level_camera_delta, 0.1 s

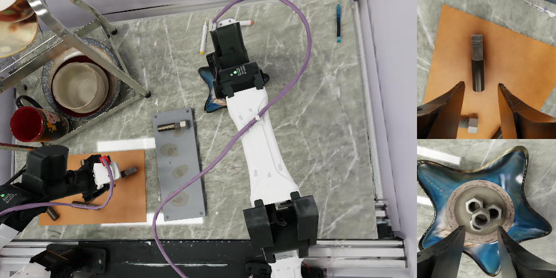R -26 632 232, -14 86 50, 96 -1 30, 44. L -374 637 -41, 47 87 15, 38 -5 -92, 45. Camera 707, -14 98 10, 99 14 0

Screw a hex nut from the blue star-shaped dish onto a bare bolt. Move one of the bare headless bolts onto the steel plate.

R500500500500500500501 L492508499503498502501
